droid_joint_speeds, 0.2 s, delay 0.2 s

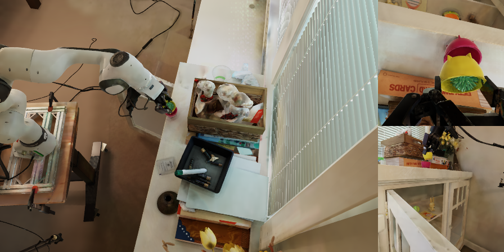R joints 2 6 -1 -104 -4 137 4, 708 -4 87, 45 -2 -89, 1 100 -2, 56. Camera 759 -647 1150, 2 45 -89, 100 -4 1

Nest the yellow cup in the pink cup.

[0.01, 0.00, -0.01, 0.00, 0.00, 0.00, 0.00, 0.81]
